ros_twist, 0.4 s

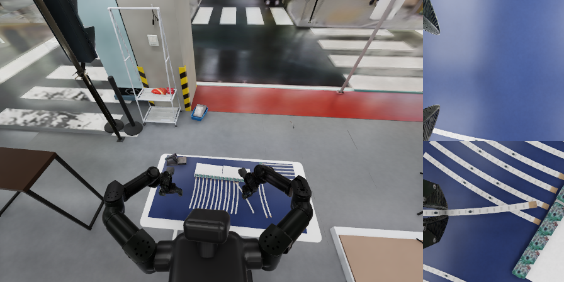R 407 -259 55, 1 1 -100, 36 -93 0, 9. L 424 258 61, 0 0 -100, -5 -100 0, 95. Camera -124 -23 1308, 65 0 -76, -2 -100 -2

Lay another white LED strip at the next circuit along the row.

right_twist: {linear: {x: 0.005, y: 0.066, z: -0.054}, angular: {x: -0.02, y: 0.00, z: -1.17}}
right_gripper: {position: 0.004}
left_twist: {linear: {x: 0.000, y: 0.000, z: 0.000}, angular: {x: 0.00, y: 0.00, z: 0.00}}
left_gripper: {position: 0.095}
